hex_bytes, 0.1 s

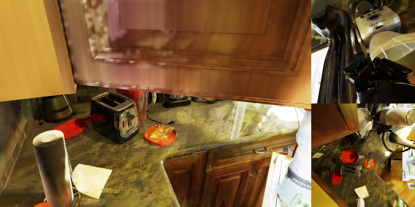R 205 258 1242, -18 74 65, -97 -25 1, 13. Camera 678, 0 48 88, 100 0 0

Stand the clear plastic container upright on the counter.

7DE81D79B800800800FFE
